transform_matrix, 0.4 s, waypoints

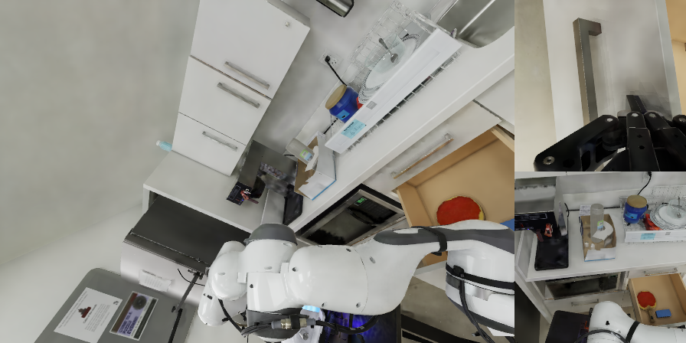R 253 -408 -229, 49 55 -67, 76 11 65, 0. Camera -15 -772 544, 50 85 -15, 30 -34 -89
matrix: -0.431 0.755 0.494 0.253 0.826 0.110 0.553 -0.408 0.363 0.646 -0.671 -0.229; gripper: 0.000

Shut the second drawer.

matrix: -0.355 0.732 0.581 0.360 0.878 0.047 0.477 -0.393 0.322 0.679 -0.659 -0.239
